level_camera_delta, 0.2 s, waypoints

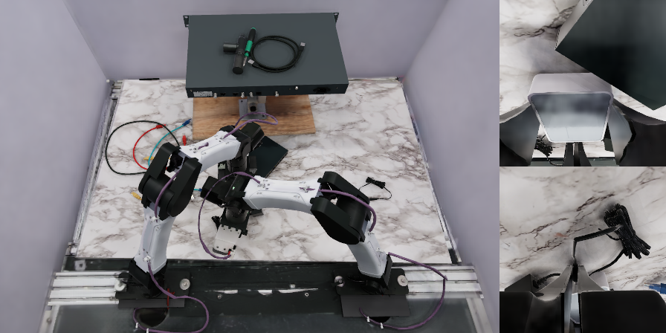R -39 943 351, -13 99 -5, -97 -11 23, 7. L -36 951 453, 0 100 6, 100 0 3, 70. Camera 965, 0 87 49, 100 0 0

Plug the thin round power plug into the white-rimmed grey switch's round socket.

R502501504502502498493 L499501496497501500489
